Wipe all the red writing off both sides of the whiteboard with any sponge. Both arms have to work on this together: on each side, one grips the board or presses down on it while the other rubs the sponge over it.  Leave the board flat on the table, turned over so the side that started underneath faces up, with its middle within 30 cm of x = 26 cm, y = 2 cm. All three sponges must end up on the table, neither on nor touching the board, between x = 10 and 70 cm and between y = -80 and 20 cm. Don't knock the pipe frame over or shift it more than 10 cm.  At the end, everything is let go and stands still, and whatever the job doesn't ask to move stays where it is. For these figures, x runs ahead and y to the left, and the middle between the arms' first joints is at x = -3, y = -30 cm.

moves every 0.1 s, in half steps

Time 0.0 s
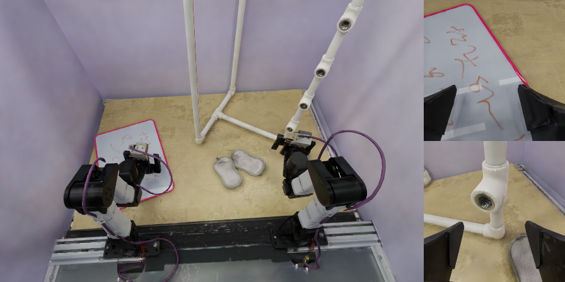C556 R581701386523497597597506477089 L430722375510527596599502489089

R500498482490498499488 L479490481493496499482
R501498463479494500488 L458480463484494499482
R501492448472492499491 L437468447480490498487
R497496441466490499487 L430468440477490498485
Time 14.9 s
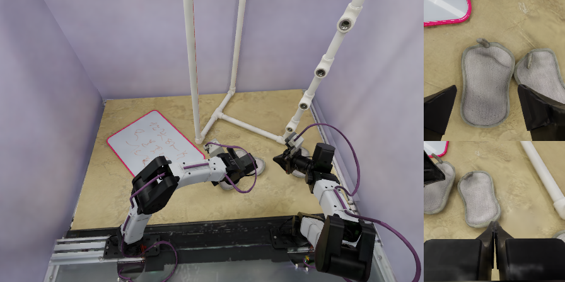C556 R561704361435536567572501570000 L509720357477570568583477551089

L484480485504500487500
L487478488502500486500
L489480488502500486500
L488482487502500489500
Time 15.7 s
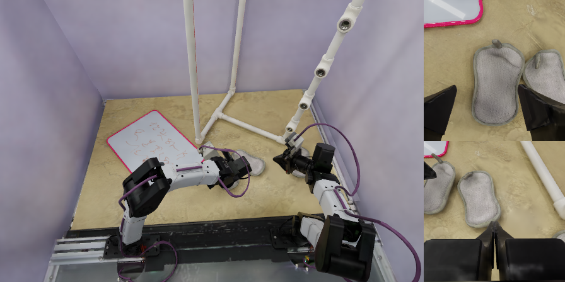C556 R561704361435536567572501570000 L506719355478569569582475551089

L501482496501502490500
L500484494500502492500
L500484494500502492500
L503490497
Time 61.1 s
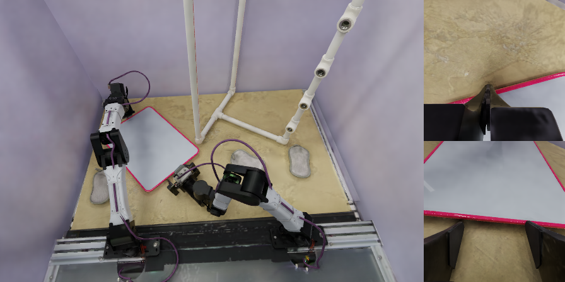C556 R458727358431505572570482569088 L388729441470576558589500546000

R475466516518520486500 L560588427457512483500
R472470513519520485500 L558588429457512483500
R475470516519518485500 L560588427457512483500
R478470518518520486500 L560588427457512483500
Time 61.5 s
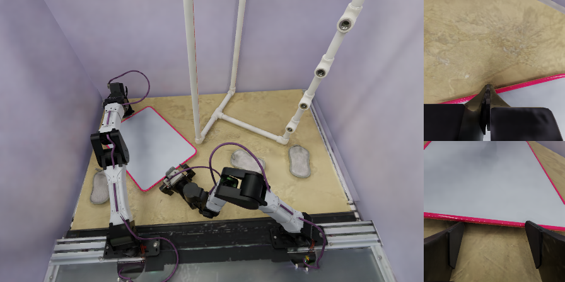C556 R454726357436506577573472563088 L388729442469575559589500547000

R487468523515520489500 L558590426455512481500
R491466525515520492500 L558590426455512481500
R496466526514520496500 L558590426455512481500
R497462524513518501500 L558590426457512483500
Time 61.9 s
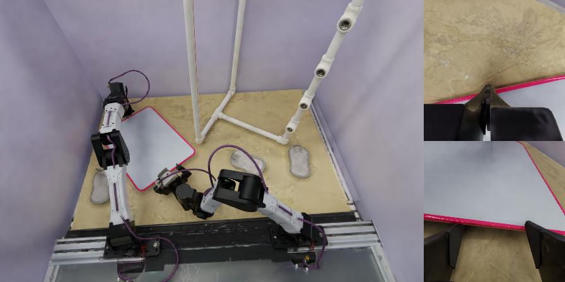C556 R451724357440506580574465558088 L388729442470575558589500546000

R497460524510516504500 L558590426457512483500
R497458524509514508500 L558590426457512483500
R497456524508512509500 L555590426457512483500
R497456524508510512500 L558590426457512483500
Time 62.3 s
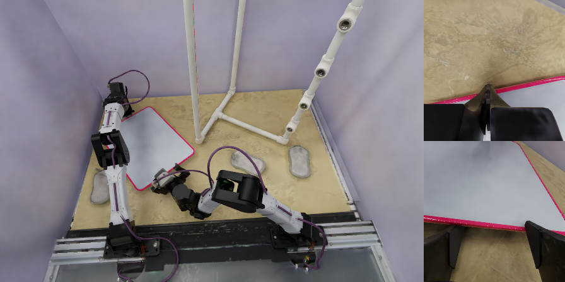C556 R450724358443507582574461555088 L388729442470575558589500546000

R498458523508508512500 L558590426457512483500
R500458521506508514500 L558590426457512483500
R501458523506508514500 L558590426457512483500
R501460523506508514500 L557590425457512483500
R500460521506508514500 L558590426457512483500
R501460523506508514500 L558590426457512483500
R501458523506508514500 L558590426457512483500
R504450522511522512500 L553582432460510485500
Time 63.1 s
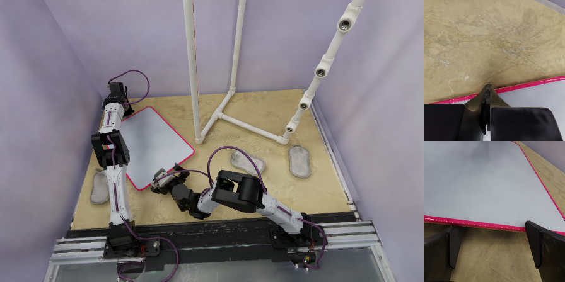C556 R450724358443507582574461554088 L388729442470575558589500546000

R507444522515538508500 L548574441464510486500
R507436522519544503500 L548574441464510486500
R511430523521546500500 L548574441464510486500
R508428524521526492500 L546574439462510485500
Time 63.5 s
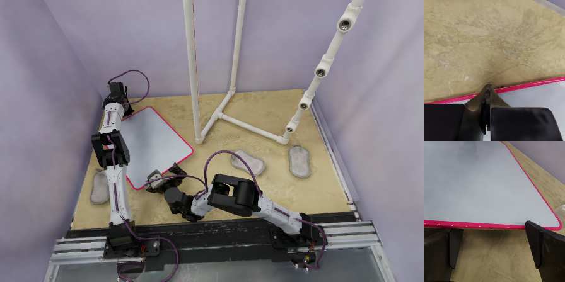C556 R449722358456504590578452541088 L388729442470575559589500546000

R498424523522508485500 L546574439462510485500
R486426522521492479495 L545574441464510486500
R473426524524482473495 L545574441464510486500
R466428526524478467493 L536552460475508489500
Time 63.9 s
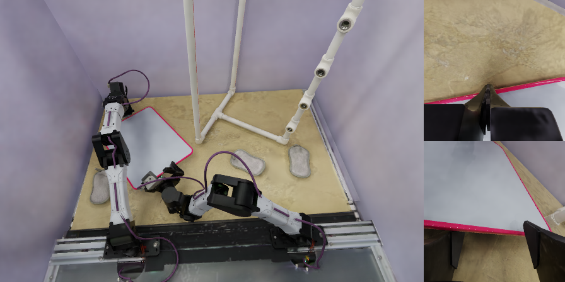C556 R447720359453504588568438539083 L388729442470576558589500546000

R466428529525478466500 L526528480487508494500
R475430528520484475500 L526526483488508495500
R483434525517488483494 L517500493496506499500
R491436522516492491494 L507476504503504500500
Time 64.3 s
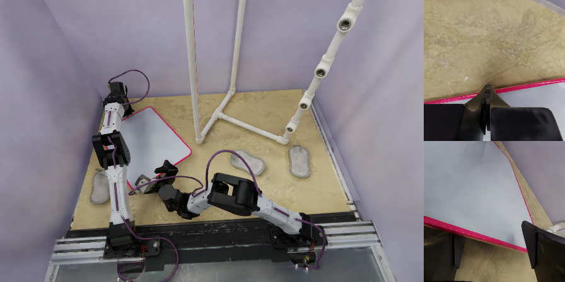C556 R443720359445508583552425541077 L388729442470576558589500546000

R494438522514494494500 L495450514510502504500
R498436523513498501500 L499450516510502504500
R498436520513498498495 L499426501514502505500
R498438517514496496495 L495406485519502506500
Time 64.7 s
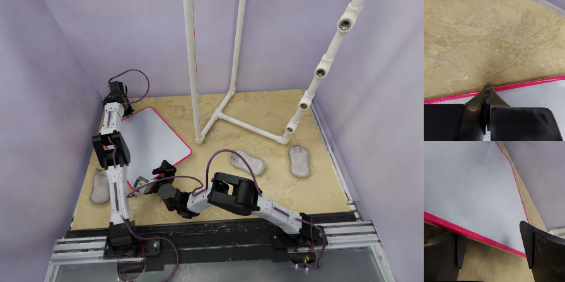C556 R442720359443509582545420540071 L388728442471576558589499546000

R497438516513496498500 L493398481520502507500
R496438513514496499493 L487382467519504506514
R495440512513496498493 L476368470525506509506
R495438512514496499495 L472366465525508509505
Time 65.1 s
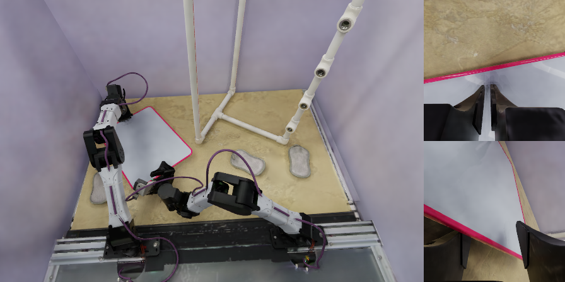C556 R442721359442511580537416539062 L388726431472579555589501545006

R492436509514496502492 L467358459526510510500
R491438508514496499493 L465354461528514511500
R492438506514496502494 L468366458525516511505
R488434505514494505491 L469376451522518512507
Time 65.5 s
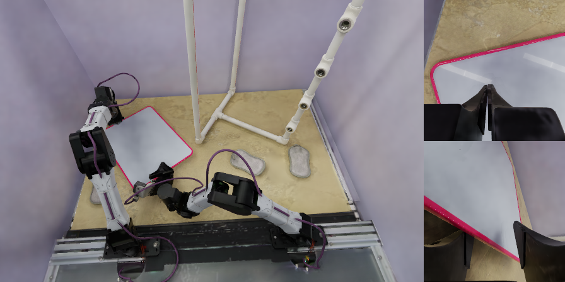C556 R442722359441514579529411537054 L384717420473578557591501542004

R486434504516494503492 L467384447519520512507
R485434502514492505494 L470392446519520512500
R483428501516492509489 L470394444518522513500
R482428502516492509489 L470396441518522513500
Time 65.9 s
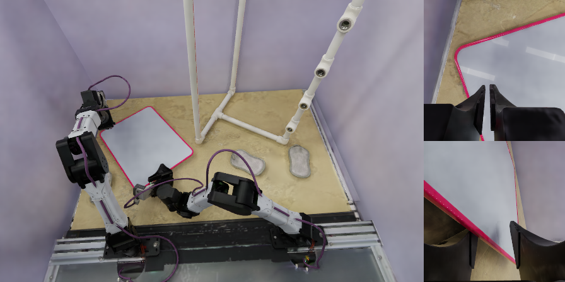C556 R442724359440518578518408535041 L379712408476578557593502536008

R482428502516492512492 L474402442516522512500
R482426502518492513489 L479408436516522512510
R482426502516492515489 L483416429515522513510
R480426501516492515492 L490426427513522512507
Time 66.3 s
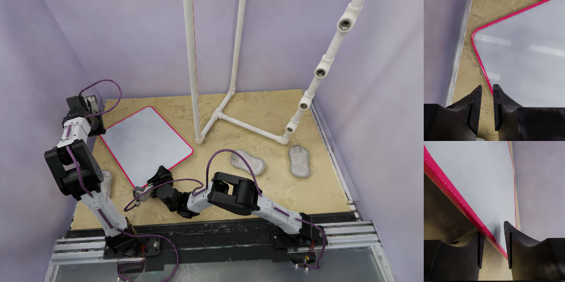C556 R442724359439519577511406532027 L375707396479578559596504529018

R482430500518492510472 L493434427515524513515
R481434497520490507473 L496440427515524513515
R480436495522490509483 L501450426515522513511
R480446493512490513492 L503456430518522513518
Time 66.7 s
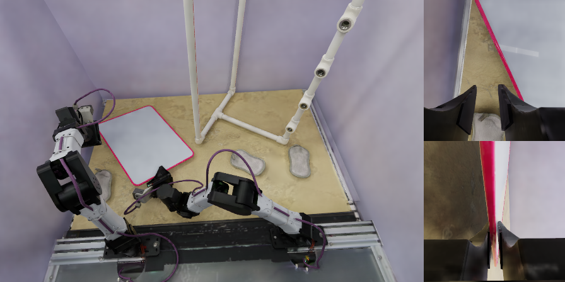C556 R442722359439518577502403524008 L375706381482579559597505522035

R480450493508492518492 L506460433518522513518
R480448493504492522492 L508464437519522514513
R480430493496494534492 L509472439519522514519
R481412491490496544493 L511478440521522516518
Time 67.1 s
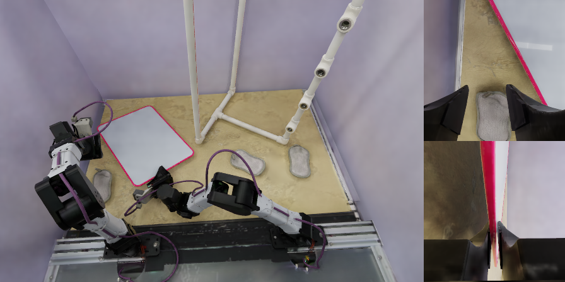C556 R442723359439518577500403523008 L377708367485579560599506516061

R481400491483498552493 L511482443519522514513
R484386491478500561493 L510488444519520514512
R487376491474502565493 L507494447519518514512
R491372492473504567493 L508498449518516513508
